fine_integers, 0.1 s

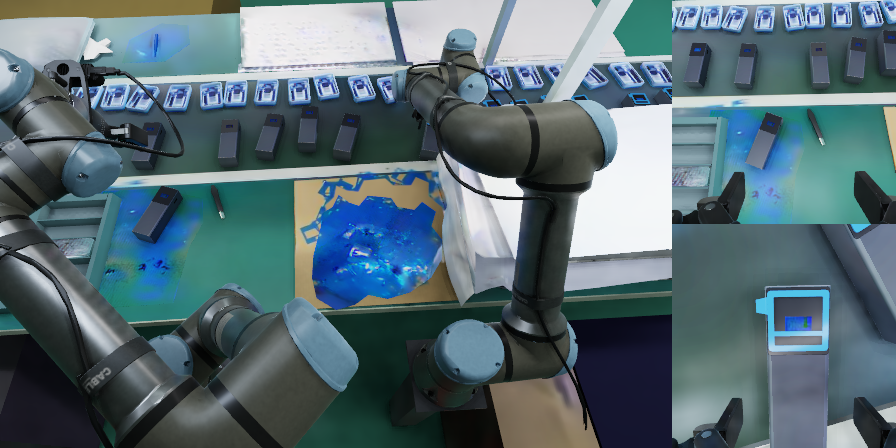R 706 -380 61, 0 0 -100, -31 -95 0, 88. L 372 361 407, 47 1 -88, 0 -100 -1, 88. Camera -188 -28 1010, 52 -3 -86, -6 -100 0
70557,-37984,6072,-31000,4912,11,8755,37189,36063,40726,-30352,-15,-7508,8759

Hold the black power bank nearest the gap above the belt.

70628,-38070,6103,-31004,4917,1,8756,37190,36063,40727,-30352,-15,-7508,8760
